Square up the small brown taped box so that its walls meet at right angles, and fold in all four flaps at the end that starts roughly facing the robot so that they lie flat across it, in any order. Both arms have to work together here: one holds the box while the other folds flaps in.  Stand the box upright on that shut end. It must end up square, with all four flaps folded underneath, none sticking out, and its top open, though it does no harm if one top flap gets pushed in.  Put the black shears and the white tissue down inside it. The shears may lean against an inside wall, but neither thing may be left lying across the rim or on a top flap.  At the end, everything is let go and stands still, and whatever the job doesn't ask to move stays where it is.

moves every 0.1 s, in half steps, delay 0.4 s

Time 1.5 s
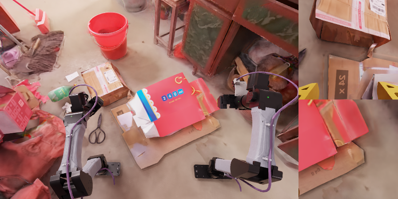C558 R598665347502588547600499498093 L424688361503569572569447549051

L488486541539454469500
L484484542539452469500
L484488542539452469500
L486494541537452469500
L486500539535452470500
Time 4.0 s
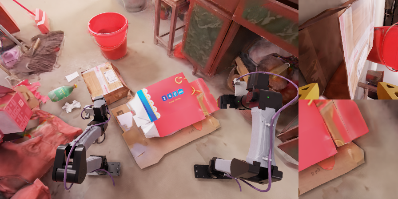C558 R598665347502588547600499498093 L422703376469539586487408537051

hold
L494516516505498503500
L484530533512496505500
L478540548519496507500
L471528554525494510500
L465494560534492511500
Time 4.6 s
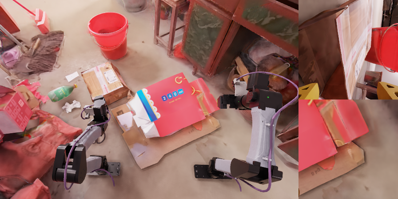C558 R598665347502588547600499498093 L421702377468538587487408536051

L461470563539488514500
L459458563540486516500
L457452570540484516500
L455446570540484516500
L456446566537484515500
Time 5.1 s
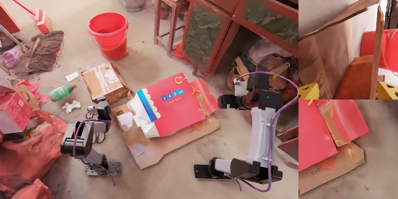C558 R598665347502588547600499498093 L419717385465533587489406531051

L467452544528488511500
L469458540524490510500
L470464535520490511500
L469474538515490510500
L474480528511492509500
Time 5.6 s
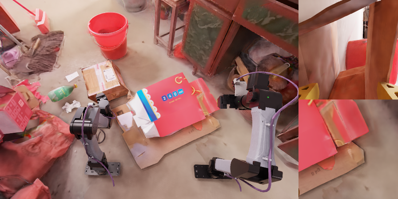C558 R598665347502588547600499498093 L414716395456517588493401515051

L475480523508492508500
L475480523508492508500
L476484525508492508500
L473488524507492509500
L473490524507494509500
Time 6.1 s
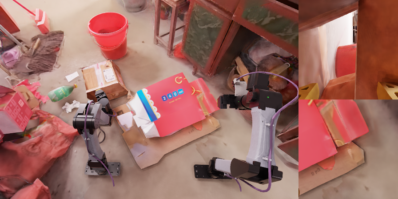C558 R598665347502588547600499497093 L412714399452509587495400508051

L477488521507494509500
L480486516506496507500
L485486512504496505500
L484486511502498506500
L484488511502498506500
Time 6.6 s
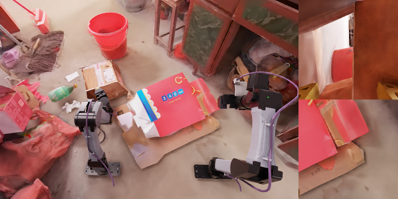C558 R598665347502588547600499497093 L409714403449505586497400504051

L486488510
L488490510
L495496505
hold
hold
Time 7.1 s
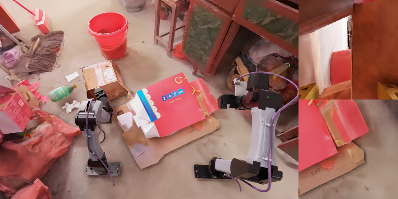C558 R598665347502588547600499497093 L408713403448503585498400503051

hold
hold
hold
L505500488
L510498476
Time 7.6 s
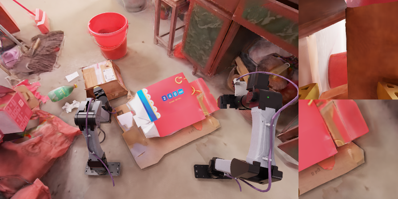C558 R598665347502588547600499497093 L407712404447502585500400502051

L515498463
L520498453
L517468464
L515432477506500498500
L513406488508500500500
L511412487
L509454489
L510488491489500499500
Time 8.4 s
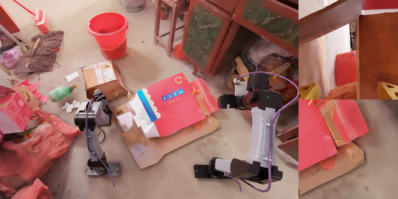C558 R598665347502588547600499497093 L408714399447504585500400505051

L505508509489500499500
L497508526491500498500
L491502542
L489510551494500500500
L490524532489500499500
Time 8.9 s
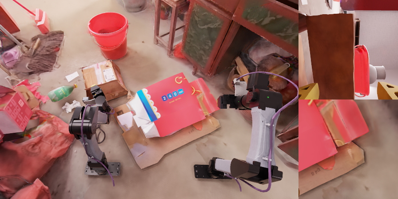C558 R598665347502588547600499497093 L408701399448500585500400500051

L496526516487500499500
L506534498489502499500
L510544491491502498500
L510556485491502498500
L513556480496502499500
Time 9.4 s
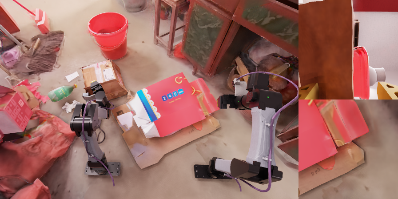C558 R598665347502588547600499497093 L406699406446498584500400498051

L513542480
L513538480
L511544478494502500500
L511548478491502498500
L512546482489502499500
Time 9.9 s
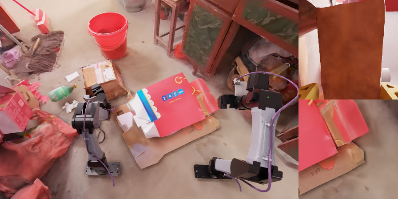C558 R598665347502588547600499497093 L406705405446500584500400500051

L512548484487502499500
L512546482487502499500
L514542482489502499500
L514538482492502500500
L514530484
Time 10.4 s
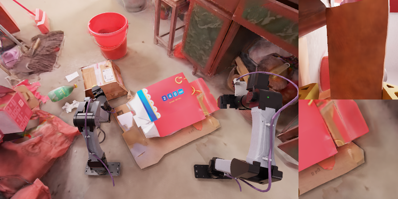C558 R598665347502588547600499497093 L406708403446498584500400498051

L515524486
L515516488
L514512490
L514514490
L512512492
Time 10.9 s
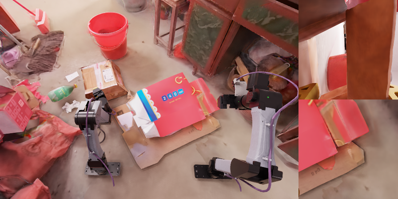C558 R598665347502588547600499497093 L406713402446500584500400500051

L509506495
L503502497
hold
hold
hold
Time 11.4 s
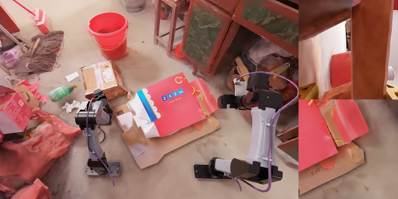C558 R598665347502588547600499497093 L408714401447502585500400502051

hold
L497484505502500499479
L496470507502498499479
L493472519502500499489
L488474530
L483472542
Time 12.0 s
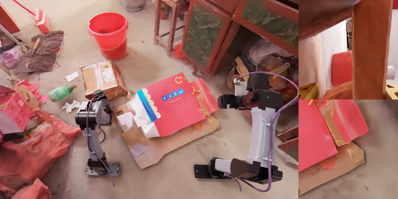C558 R598665347502588547600499497093 L408715401448502585500400502041

L482474548
L481486545
L480500539
L480512534494500500500
L487518527491502498500
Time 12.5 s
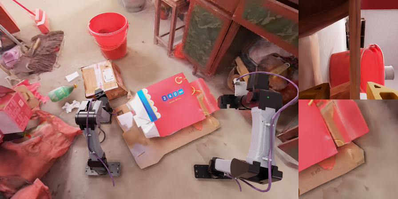C558 R598665347502588547600499497093 L408712404447501585500400501031

L486516525491502498500
L487512527494502500500
L485508529
L484510531
L486512525
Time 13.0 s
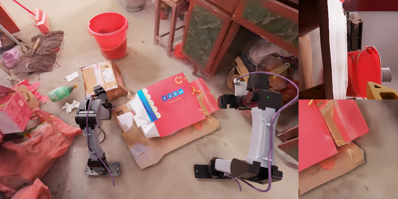C558 R598665347502588547600499497093 L406711409446500584500400500031

L487510520
L490510515
L490508515
L490508515
L490508515
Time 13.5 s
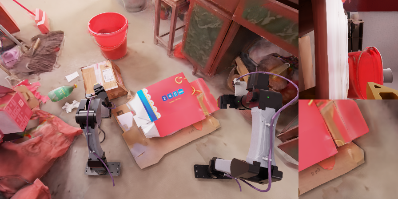C558 R598665347502588547600499497093 L405711411446500584500400500031

L493508512
L496506507
L501504502
hold
hold
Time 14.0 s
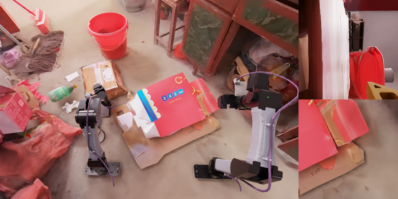C558 R598665347502588547600499497093 L404711413447501585500400501031

hold
hold
L500498500502500499470
L500498500502500499470
L500498500502500499489
hold
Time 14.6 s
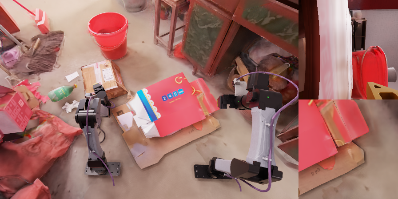C558 R598665347502588547600499497093 L404712413447503585500400503031

hold
hold
hold
hold
hold
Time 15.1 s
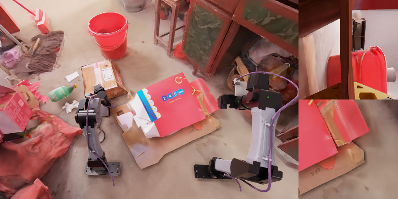C558 R598665347502588547600499497093 L404712413447502585500400502003

hold
L499468498
L501438496
L502408493502500501498
L502380493
L502362491509500502498
L504356491511500501498
L504358493513500501498
L504358493511500501498
L504390491509500502498
L504422491509500502498
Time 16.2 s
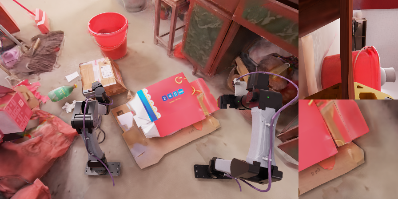C558 R598665347502588547600499497093 L404701413447504585500400504003

L504448491506500500498
L504458493506500500498
L504454493508500500498
L504446493513500501498
L504446493513500501498
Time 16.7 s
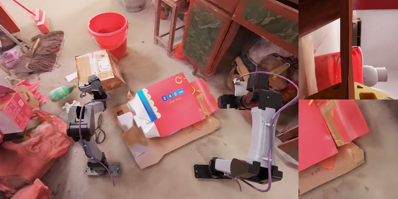C558 R598665347502588547600499497093 L404687413447502585500400502003

L505450495513500501498
L503468497508500500498
L500488500
hold
L500506500
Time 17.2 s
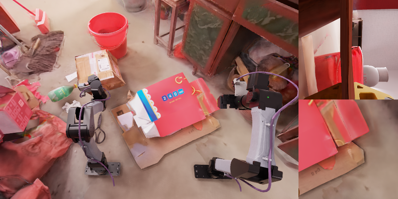C558 R598665347502588547600499497093 L404684412447502585500400502003

L500506500
L498506501
L498506501
L498506501
L500506500
L500506500
L500506500
L500506500
R483496513498498515460 L522484496500516500498
R465492524496496530460 L544462494500530500498
R465490524495496528477 L542464493500530500498
R453486523496494536500 L555452487500538500498
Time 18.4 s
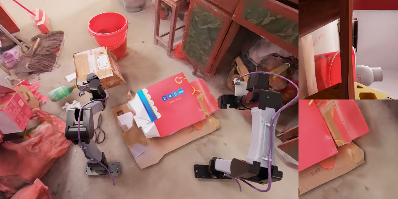C558 R598665347502588547600499497093 L404680412447499585500400499003

R443484520494492545500 L565458486496546501498
R452484513496494538500 L556484491490538501498
R445486517493494543500 L563484489490542501498
R439484519490492548500 L572482489488548501498
R431478527490492555500 L582476488490556501498
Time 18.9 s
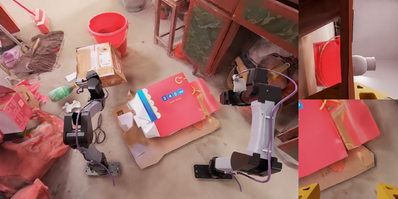C558 R594664353488589545599513500051 L410670411461495592501400495003

R427480528489490559500 L587462484492560500498
R424480525488490561500 L591458483494562500498
R424474525490490561500 L591458483496562499498
R423472528490490563500 L590460481498560499498
R420470526490490563500 L588464480498560499498
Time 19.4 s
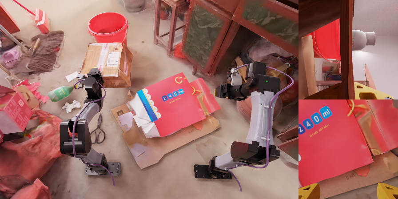C558 R587663359468585542594534503051 L420665409483498599501400498003

R418468527488490563500 L589470478498560499498
R419466529489488565500 L591472475499562498498
R422462532491488565500 L592474473499562498498
R425462535493488564500 L592476473499562498498
R426458539495490564500 L594478472498562499498
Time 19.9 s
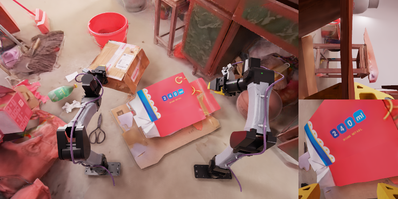C558 R576661366442573536579561503051 L435659407517501599500400500003

R426456541495490564500 L593488475498562499498
R428458541495490564500 L593500476493562498498
R431466542491488565500 L598514479489562499498
R442476537491488558500 L600518479487564499498
R453476532493490550500 L597516477487564499498
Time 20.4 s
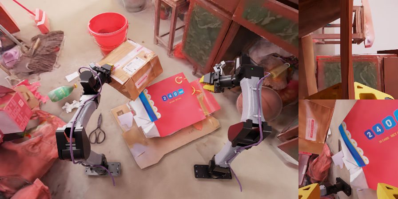C558 R563657374418550529552585502051 L450652403551498586500400497003

R462474527496490545500 L593514476487562499498
R464466520499490540500 L590514473487562499498
R467456509503490534500 L590518473485562500498
R472446497509490526500 L584520473485558500498
R478438489514490521500 L564524478484546500498
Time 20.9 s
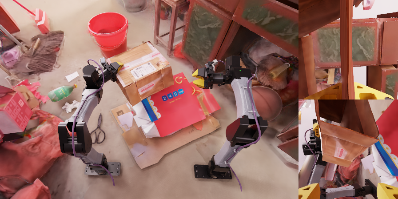C558 R554657381407528525528596497051 L464650401575498566500400497003

R482442486513488517500 L554526479484540500498
R483452484510488514500 L545524483484536502498
R483462482508488512500 L542524488484532502498
R484470480505490511500 L539526489482528501498
R486472479507490509500 L535530490482524501498
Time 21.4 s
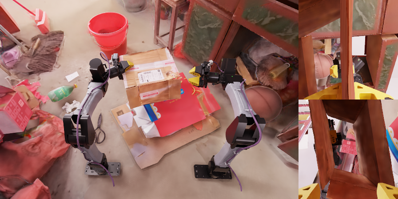C558 R551657386404515525514599493051 L478648397591498540500400495003

R488466478508490508500 L525532493482520501498
R484464480509490510500 L518532497482514503498
R480466481508490512500 L512530499484510502498
R476468482506490515500 L511530501484508500498
R477460485508490514500 L511530501484508502498
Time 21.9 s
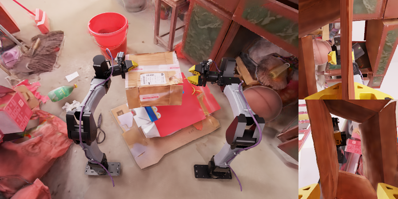C558 R550656387403510524509599493051 L484647395596498527500400495003

R483456482511490511500 L511530501484508502498
R488456480514490506500 L509528502486506502498
R492468479511492503500 L506520500490504501498
R492478479509492502500 L504510499
R492484479506494500500
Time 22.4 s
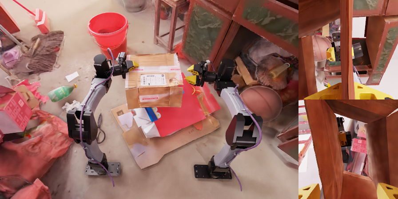C558 R547656388403504523502600491051 L485648395597499524500400498003

R492486479504494501500
R493488483504494501500
R494486485504496501500
R497488490
R499494496
